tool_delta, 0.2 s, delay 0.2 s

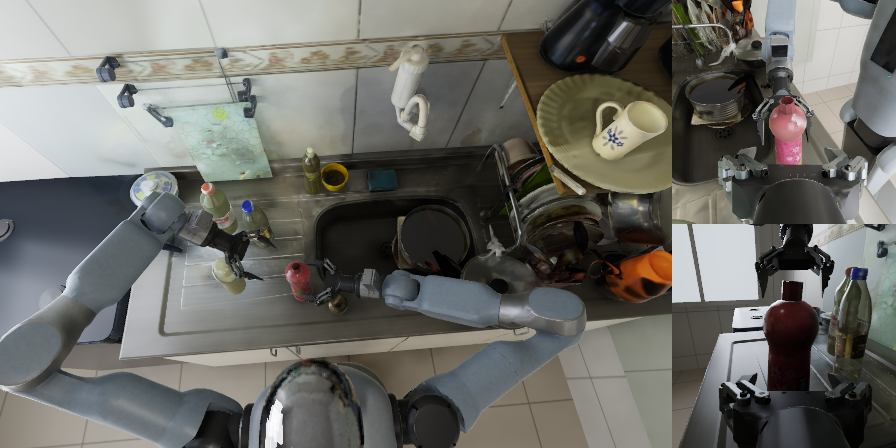R -110 992 288, -95 27 18, 18 0 98, 95. L -186 895 304, 74 64 -21, -27 0 -96, 95. Camera 1266, -1 90 43, 100 1 0

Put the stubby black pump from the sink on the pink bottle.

R487505410506479491501 L501495511494500505501
